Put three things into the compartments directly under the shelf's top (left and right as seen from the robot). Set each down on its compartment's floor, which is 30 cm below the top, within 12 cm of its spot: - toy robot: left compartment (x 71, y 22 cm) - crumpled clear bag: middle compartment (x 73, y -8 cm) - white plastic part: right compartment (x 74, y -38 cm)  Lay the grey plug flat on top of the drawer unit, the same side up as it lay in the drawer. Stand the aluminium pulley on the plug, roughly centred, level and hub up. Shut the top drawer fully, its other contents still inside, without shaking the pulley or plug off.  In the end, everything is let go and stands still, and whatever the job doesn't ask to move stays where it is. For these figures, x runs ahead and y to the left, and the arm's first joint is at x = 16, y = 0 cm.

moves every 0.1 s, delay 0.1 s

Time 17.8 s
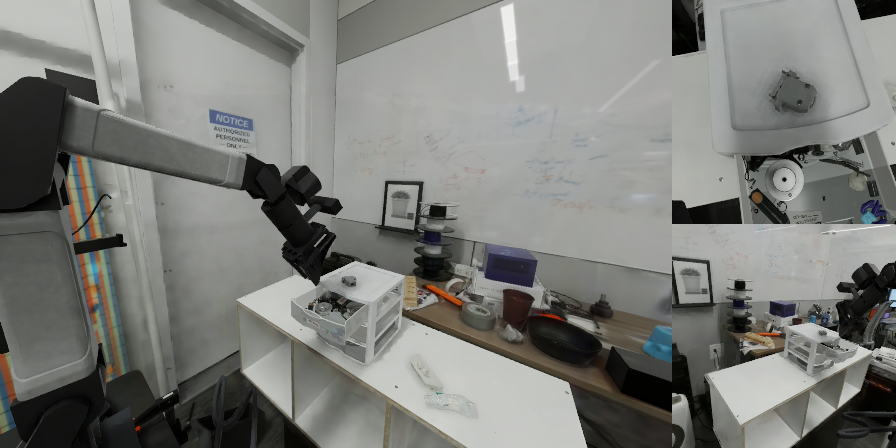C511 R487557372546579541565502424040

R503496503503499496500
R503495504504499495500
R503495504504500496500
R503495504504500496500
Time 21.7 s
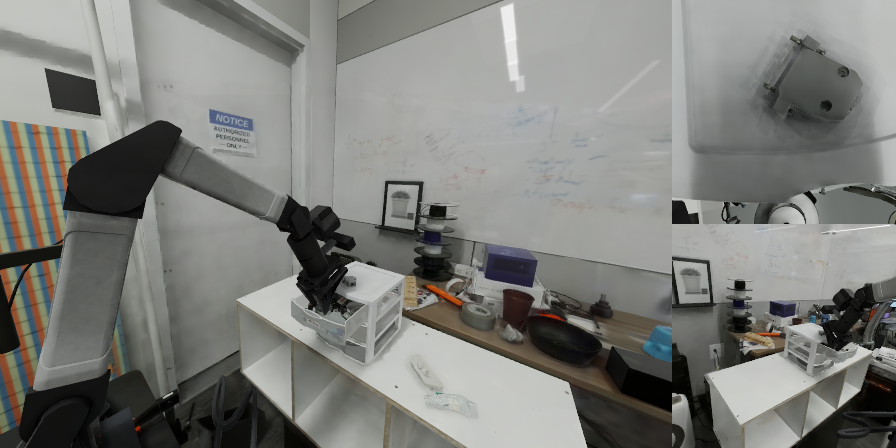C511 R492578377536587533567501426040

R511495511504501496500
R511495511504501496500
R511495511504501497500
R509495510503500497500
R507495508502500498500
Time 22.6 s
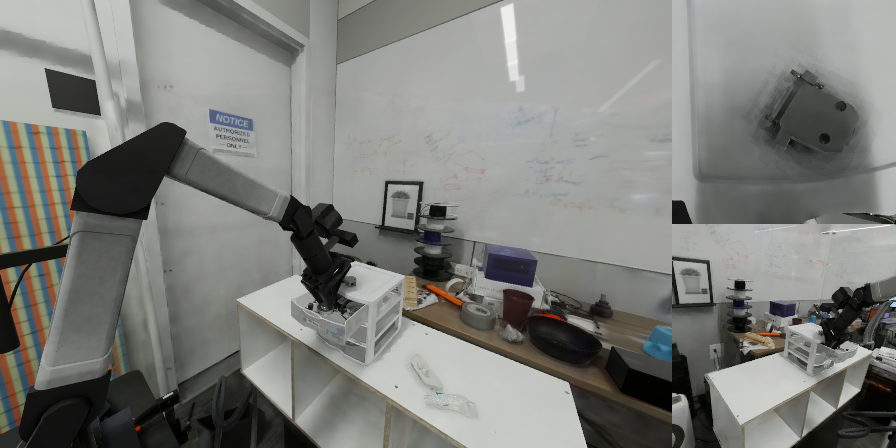C511 R495577380539585536567501426040

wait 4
R499501498
R499501498
R499501498
R499501498
R499501498
R499501499
R499501499
R499501499
R499501498
R499501498500501500469
R499501498500500500469
R499502498500500500482
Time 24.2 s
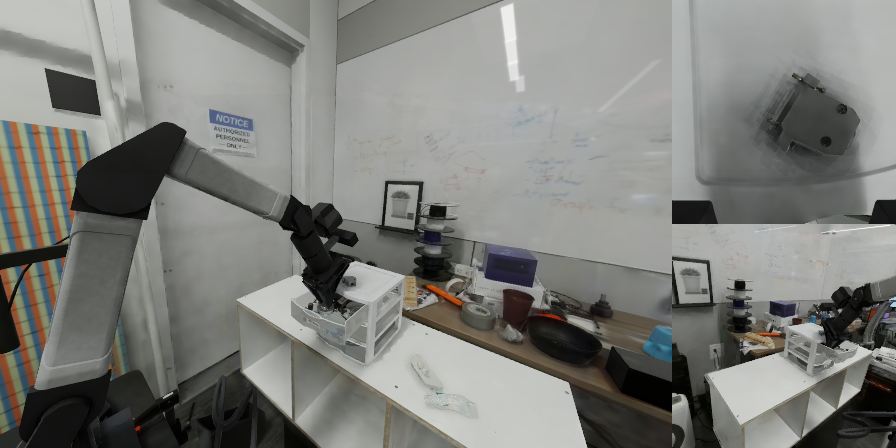C511 R495577380539584536567501426025

R499501498500500500488
R499502498499500500488
R499501498500500500488
R499502498
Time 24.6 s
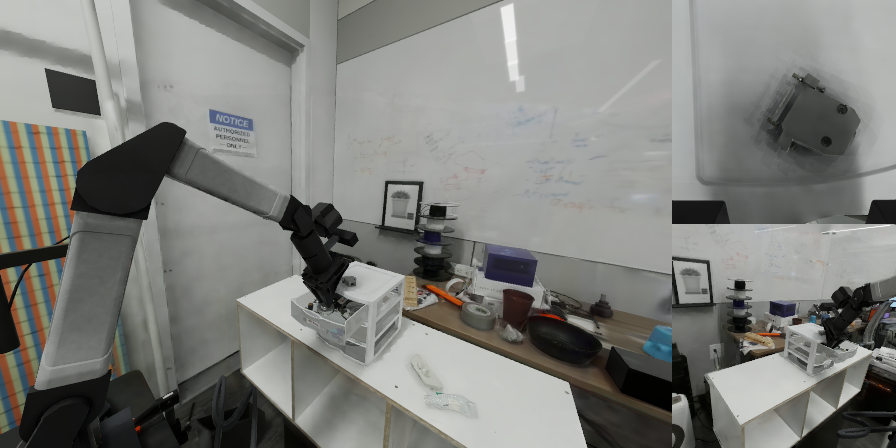C511 R495577380539584536567501426022

R499502498
R499502498
R499501498
R499502498
R499501499
R499501499
R498501499
R499501499
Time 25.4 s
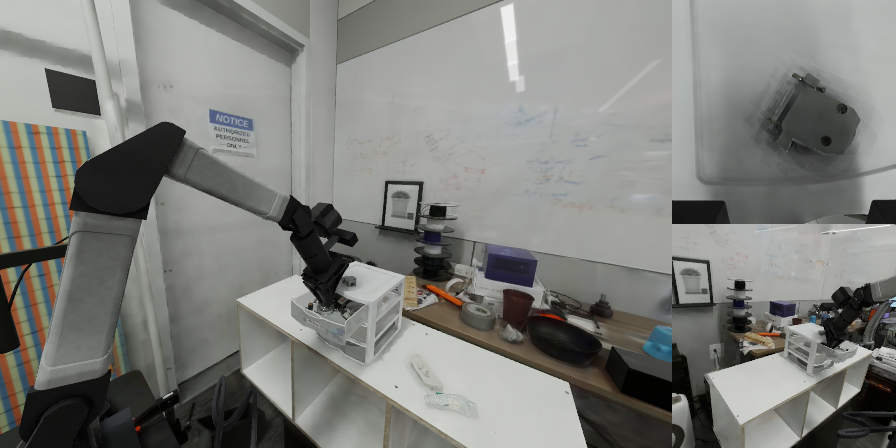C511 R495577380540584537567501426022

R499501499
R499501499
R499501499
R499501499
R499501499
R499501499
R499501499
R499501499
R499501499
R498501499
R499501499
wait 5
R499492500501500499490
R499483500503500497490
R496476496504500496490
R494469492505501495490
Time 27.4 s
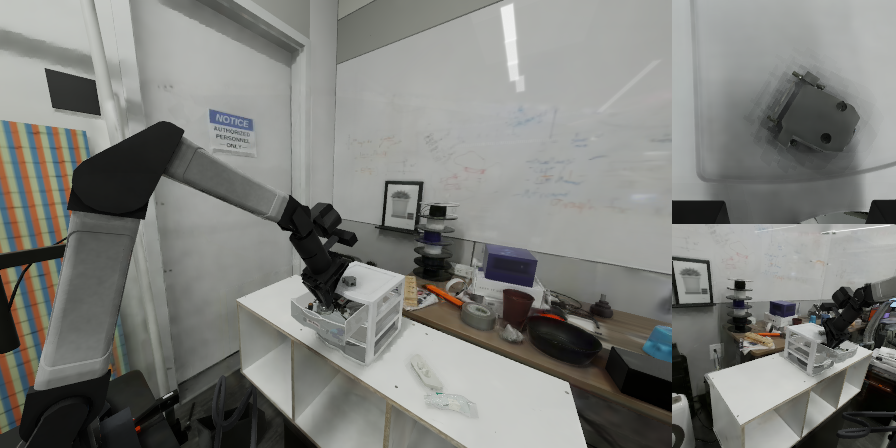C511 R494577380539584537567501426021

R495461493507501493490
R498454497509501490490
R503445502512500487490
R505439504513500486490
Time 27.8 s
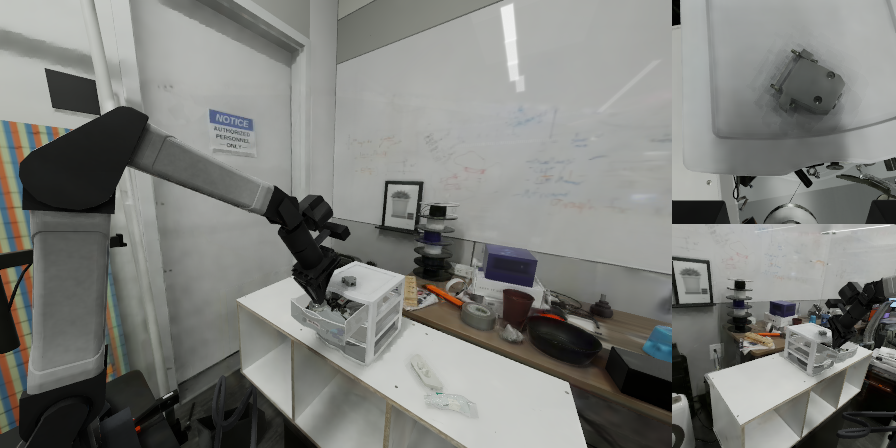C511 R490570376541583538567501426021

R508441506512500487490
R509445507511500489490
R512457510507500493490
R517463513504500496490
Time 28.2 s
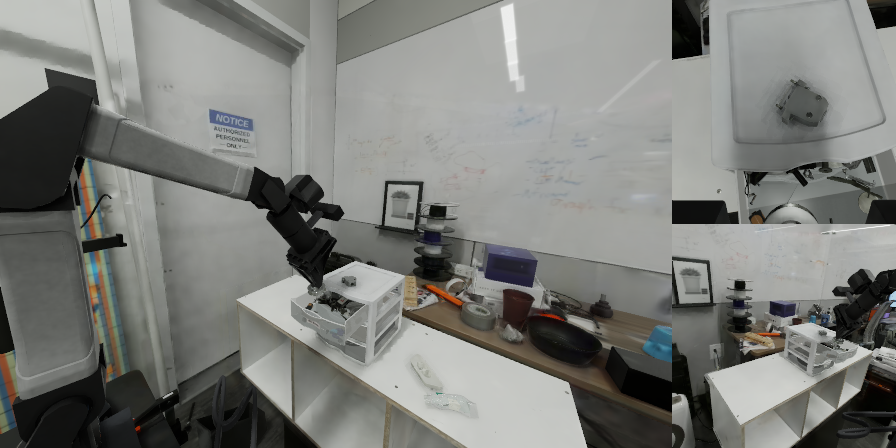C511 R489560375547577543567501426021

R528470519500500499490
R536483524496499504490
R542493527494499506490
R542497527494499507490
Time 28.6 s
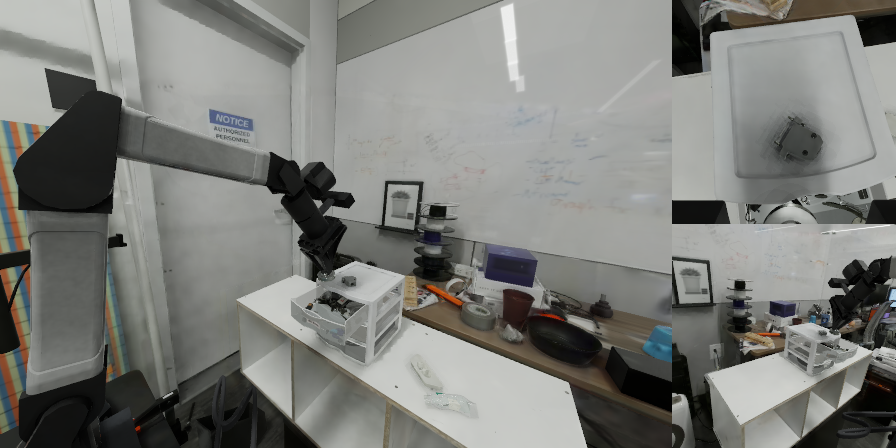C511 R497555381545579541567501425021

R535494524497499503490
R530490523
R520491517
R518492515503498498490
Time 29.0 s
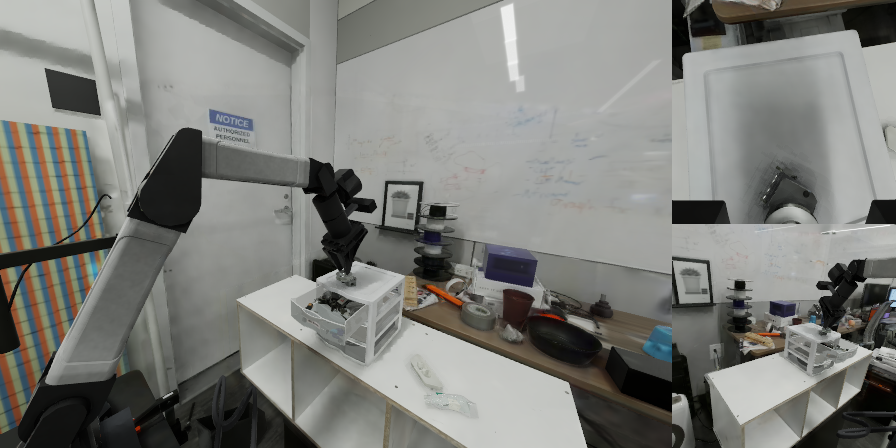C511 R507557387540585535566500425021

R514496511503499498490
R513498511503499498490
R512499510503499498490
R512501511503499498490
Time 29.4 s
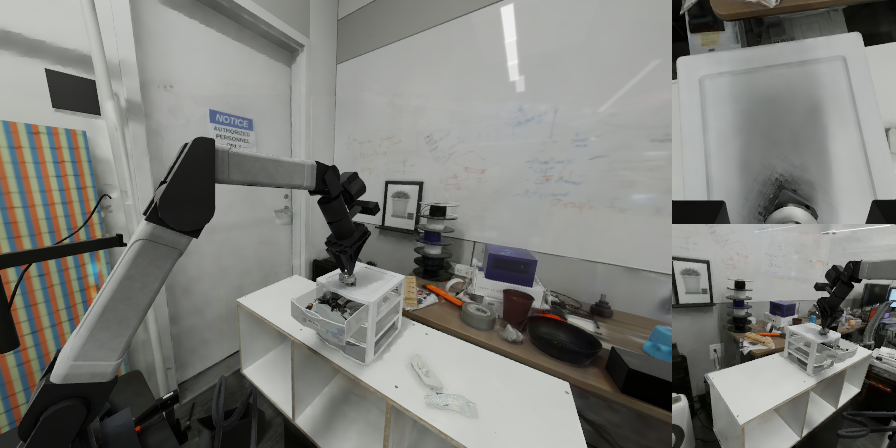C511 R509559388539586534566500425021

R512500510502499498490
R511500509503499498490
R510500509502499498490
R509500508502499499490
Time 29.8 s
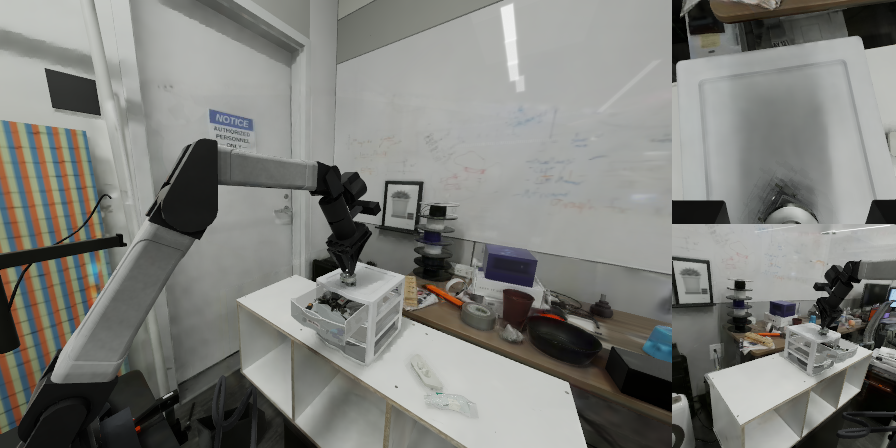C511 R509559389539585534566500425021

R510500508502499498490
R509500508502499498490
R508500506
R507500506
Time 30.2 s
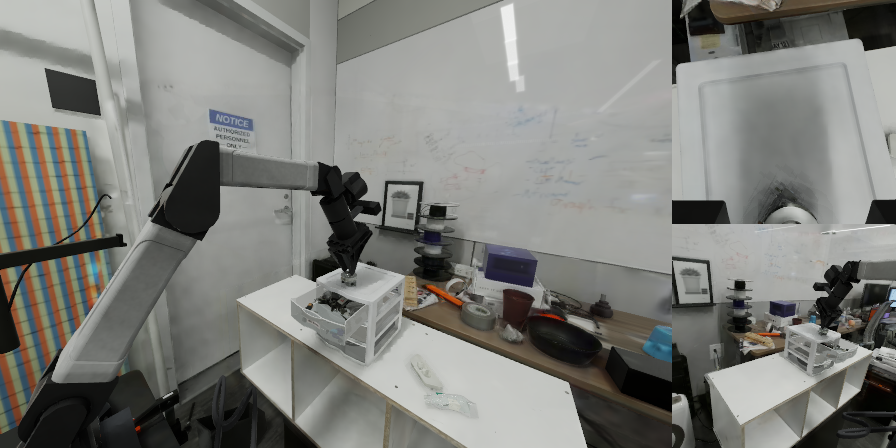C511 R510559389539585534566500425021

R507500506
R505500505
R504500504
R504500503
